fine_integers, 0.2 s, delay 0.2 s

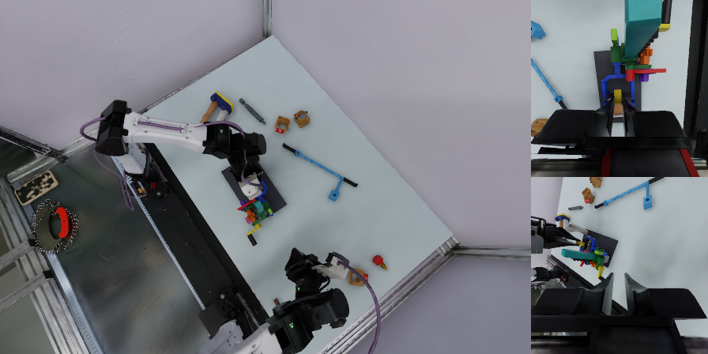R 280 -243 191, 59 57 -57, 35 -82 -46, 22. L 297 26 119, -1 -61 -79, -99 10 -6, 14. Camera 217 -169 955, 15 21 -97, 81 -59 0
27963,-24258,19116,-23576,-2085,-9550,2192,29683,2580,11870,17406,-19635,6557,1402

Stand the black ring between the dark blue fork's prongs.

27963,-24259,19115,-23579,-2075,-9547,2286,29806,2455,11881,18204,-20057,5674,0
